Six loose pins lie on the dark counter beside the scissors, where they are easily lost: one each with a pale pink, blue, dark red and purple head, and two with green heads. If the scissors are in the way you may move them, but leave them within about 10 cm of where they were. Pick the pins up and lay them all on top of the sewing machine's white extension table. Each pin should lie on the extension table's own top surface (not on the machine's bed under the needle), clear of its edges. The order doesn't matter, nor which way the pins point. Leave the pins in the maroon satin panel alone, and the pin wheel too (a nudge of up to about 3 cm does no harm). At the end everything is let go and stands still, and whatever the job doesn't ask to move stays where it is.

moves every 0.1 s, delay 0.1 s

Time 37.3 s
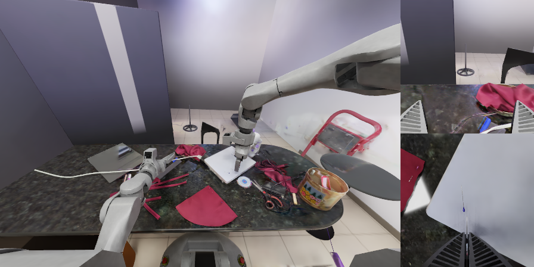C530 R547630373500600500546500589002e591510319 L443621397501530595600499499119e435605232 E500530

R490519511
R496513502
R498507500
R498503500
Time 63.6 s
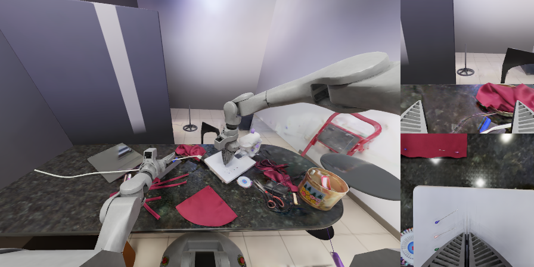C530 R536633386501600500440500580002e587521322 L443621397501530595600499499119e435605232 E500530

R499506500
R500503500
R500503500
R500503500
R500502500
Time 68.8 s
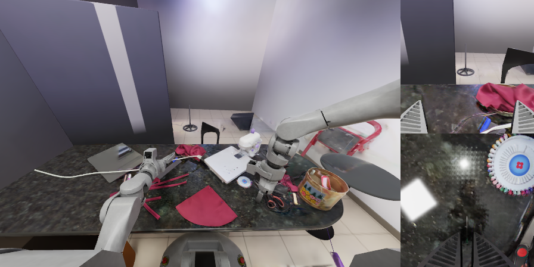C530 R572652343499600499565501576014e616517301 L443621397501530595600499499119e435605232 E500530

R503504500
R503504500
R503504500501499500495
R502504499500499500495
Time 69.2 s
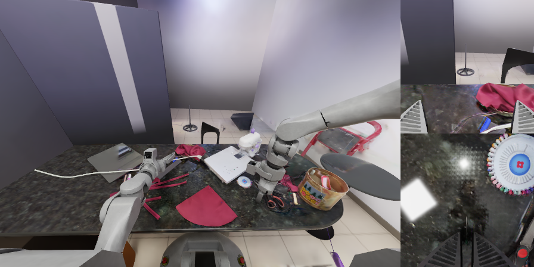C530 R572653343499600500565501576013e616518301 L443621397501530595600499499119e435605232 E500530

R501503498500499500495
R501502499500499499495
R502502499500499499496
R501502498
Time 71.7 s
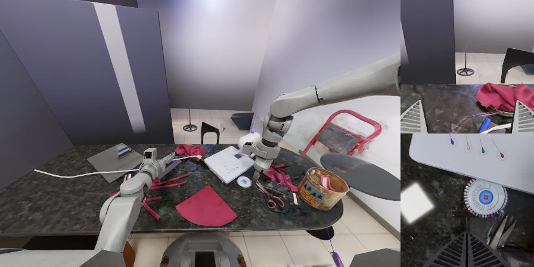C530 R567634359499600501565500576000e609509307 L443621397501530595600499499119e435605232 E500530

R475492542
R476497545
R475501545
R477509541
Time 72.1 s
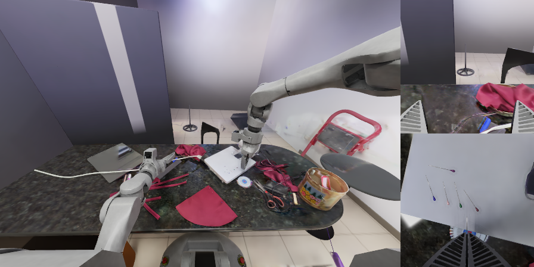C530 R557630378499600501565500576000e594510318 L443621397501530595600499499119e435605232 E500530

R478515536e452523521
R484518523e466520514
R489517513
R496512503
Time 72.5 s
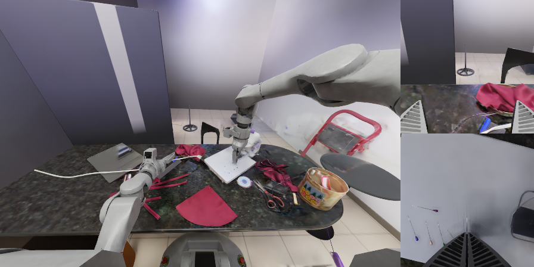C530 R550633390499600500565500576000e579516325 L443621397501530595600499499119e435605232 E500530

R499507499
R500504499
R500504499
R500504499
R500504499
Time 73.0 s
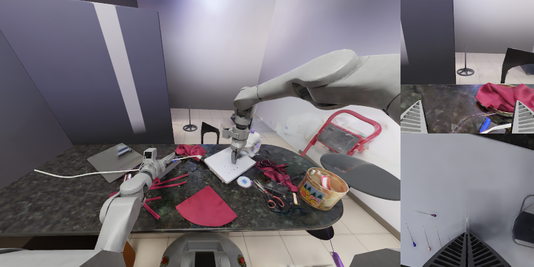C530 R550635391499600500565500576000e578518325 L443621397501530595600499499119e435605232 E500530

R499503500
R499501500
hold
hold
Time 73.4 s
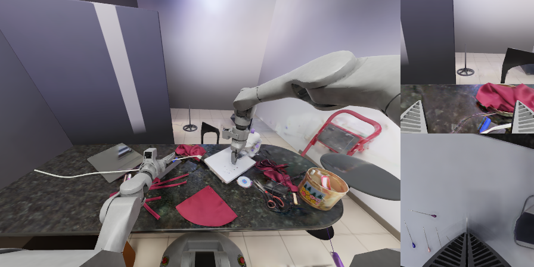C530 R550636391499600500565500576000e577519325 L443621397501530595600499499119e435605232 E500530

hold
R500501500499500500514
R500502500499500500513
R500496500500500500509
R500488498
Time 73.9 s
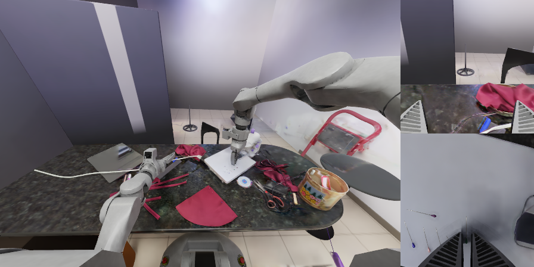C530 R550636390499600499565501576011e577518325 L443621397501530595600499499119e435605232 E500530

R499474488500500500524
R498464477500501500524
R495465466500501500540
R496471461500501500539
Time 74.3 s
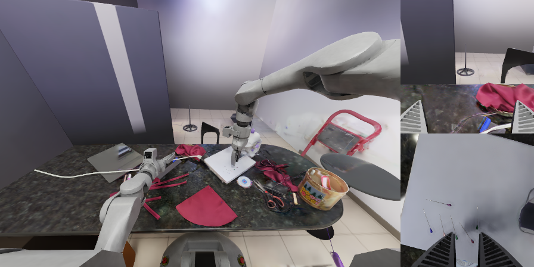C530 R549627384500600499564501577038e582511323 L443621397501530595600499499119e435605232 E500530

R497481468500500500526
R499487480500500500509e508476490
R499493490e501483494
R497494501
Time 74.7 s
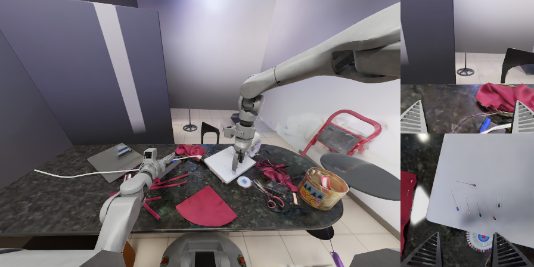C530 R548622372500600499565501576069e588502319 L443621397501530595600499499119e435605232 E500530

R497497501
R498498500
R498498500
R498498500
R498499500
hold
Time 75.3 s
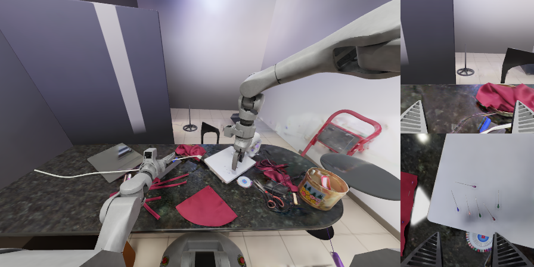C530 R548621372500600499564501576069e587501318 L443621397501530595600499499119e435605232 E500530

hold
hold
hold
hold
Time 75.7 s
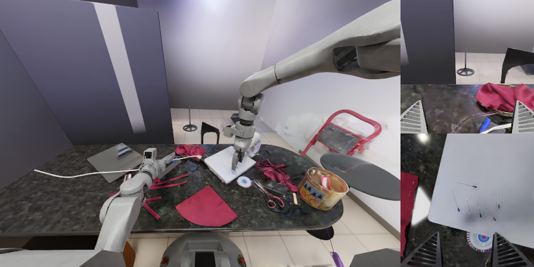C530 R548621372500600499564501576069e587501318 L443621397501530595600499499119e435605232 E500530

hold
hold
hold
hold
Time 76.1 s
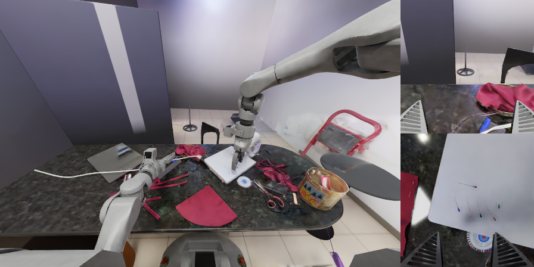C530 R548621372500600499564501576069e587501318 L443621397501530595600499499119e435605232 E500530

hold
hold
hold
hold
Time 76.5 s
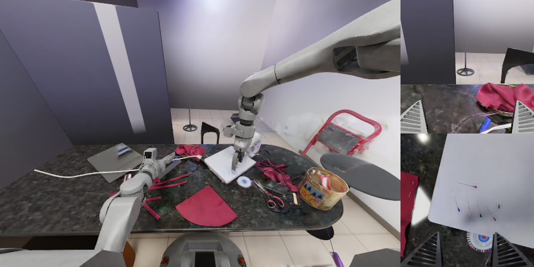C530 R548621372500600499565501576069e587501318 L443621397501530595600499499119e435605232 E500530

done
